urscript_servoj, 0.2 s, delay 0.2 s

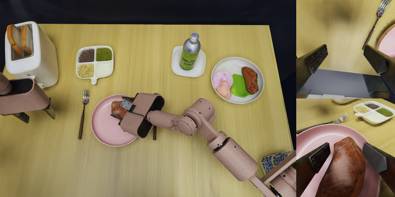R joints -51 98 44 -63 40 49 -24, 506 140 41, 35 67 -65, 89 -45 1, 71. L joints -141 -64 139 -96 -62 115 -63, 441 393 128, -13 -1 -99, 18 -98 -1, 82. Camera 261 -3 802, 35 5 -94, 4 -100 -4
servoj([-0.8915, 1.7181, 0.7645, -1.0958, 0.6930, 0.8606, -0.4159]) # right
rq_move(34) # right
servoj([-2.4578, -1.1116, 2.4189, -1.6722, -1.0853, 2.0075, -1.0945]) # left
rq_move(1) # left

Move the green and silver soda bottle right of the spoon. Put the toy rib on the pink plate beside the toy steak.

servoj([-0.8936, 1.7192, 0.7643, -1.0883, 0.6963, 0.8618, -0.4160]) # right
rq_move(0) # right
servoj([-2.4576, -1.1151, 2.4203, -1.6741, -1.0832, 2.0057, -1.0963]) # left
rq_move(0) # left
